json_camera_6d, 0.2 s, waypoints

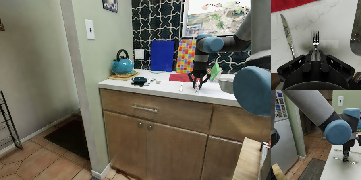R 394 -26 836, 3 95 33, 89 12 -44, 22. Camera 285, -3 -94 -33
{"arm": {"position": [0.394, -0.026, 0.836], "rotation": [0.452, -0.302, 0.840, 0.892, 0.125, -0.435], "gripper": 0.022}}

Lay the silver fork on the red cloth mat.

{"arm": {"position": [0.394, -0.026, 0.836], "rotation": [0.450, -0.302, 0.840, 0.893, 0.124, -0.434], "gripper": 0.000}}
